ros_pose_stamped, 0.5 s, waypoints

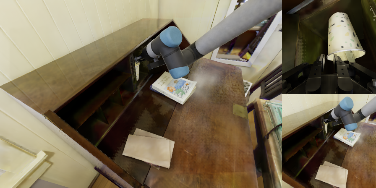R 777 -101 124, 74 -27 -61, 41 91 8, 21. Camera 423 419 444, 42 -59 -69, -85 -52 -7
pose: {position: {x: 0.7771, y: -0.1013, z: 0.1243}, orientation: {x: 0.205, y: 0.875, z: -0.054, w: 0.436}}
gripper: {position: 0.0206}

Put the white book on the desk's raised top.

pose: {position: {x: 0.5956, y: -0.0437, z: 0.1640}, orientation: {x: 0.017, y: 0.893, z: -0.180, w: 0.411}}
